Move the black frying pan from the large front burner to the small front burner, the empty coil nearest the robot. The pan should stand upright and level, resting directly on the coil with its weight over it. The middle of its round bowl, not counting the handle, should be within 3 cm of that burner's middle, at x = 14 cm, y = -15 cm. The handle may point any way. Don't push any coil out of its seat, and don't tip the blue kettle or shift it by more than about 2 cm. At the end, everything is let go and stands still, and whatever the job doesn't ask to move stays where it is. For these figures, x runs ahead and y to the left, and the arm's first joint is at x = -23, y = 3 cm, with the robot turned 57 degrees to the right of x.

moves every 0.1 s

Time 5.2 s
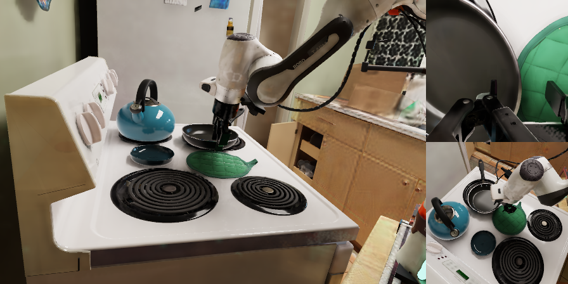C519 R513574465494595531519531407053e614457407

R497499502500502500460
R498500501500502500460
R499500501500501500461
R500500500500501500470
R500500500500500499479
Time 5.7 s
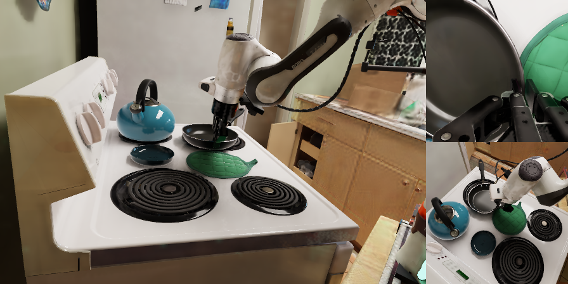C519 R512574466494595531517531407012e613457407

R501499499500500499488
R501499499500500499494
R501499499500500499494
R501499499500500500494
hold
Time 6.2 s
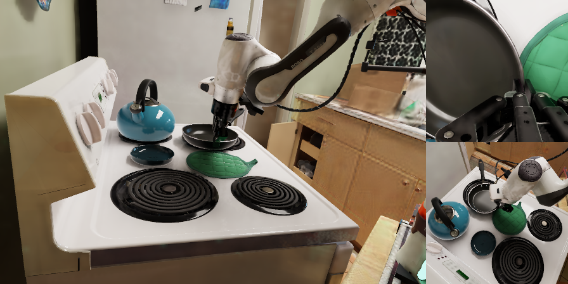C519 R512574466494595531517531407006e613457408

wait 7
R502490498
R504481496
R510470485
R516460474
R522460464
R527465457
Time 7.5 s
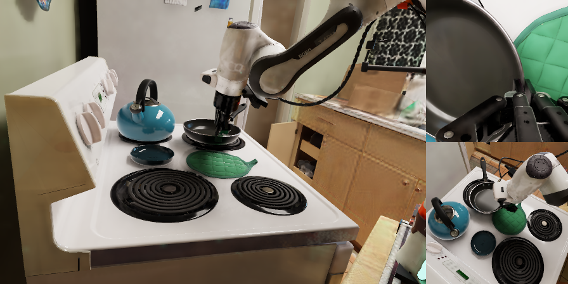C519 R514567459495595531517531406006e618454403

R531471454
R526480466
R526484466
R525487465
R526487459
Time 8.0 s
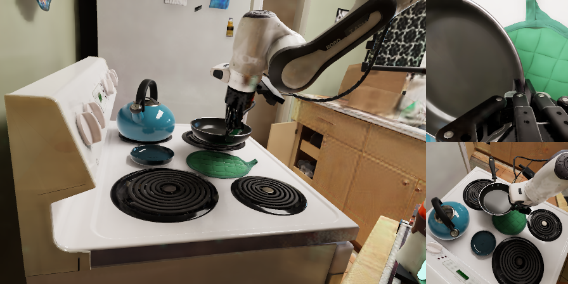C519 R520562447495595531518531407006e626450395

R521488467
R522487465
R524488463
R526488458
R521489467
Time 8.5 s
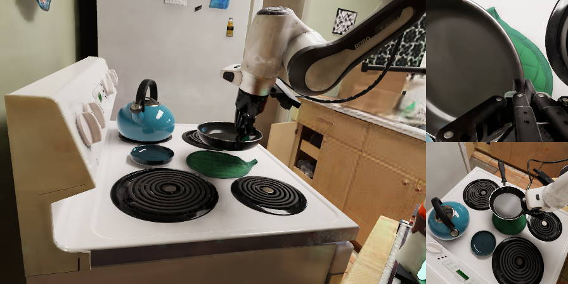C519 R527562432496595531518531407006e635448388

R522489466
R523490465
R525491460
R520490468
R521491466
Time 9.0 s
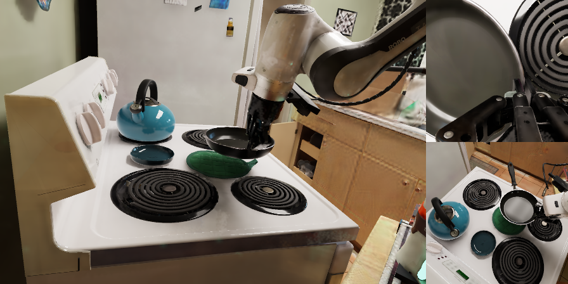C519 R533562419496595531518531407006e642448382

R522491465
R524493459
R519493468
R520494467
R521495466
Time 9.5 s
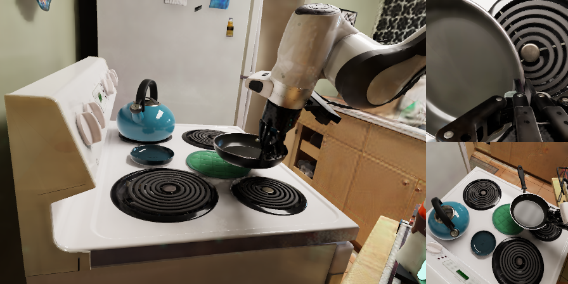C519 R540563406496595531518531407006e649448378

R523497461
R518495469
R518498468
R518501468
R519504466
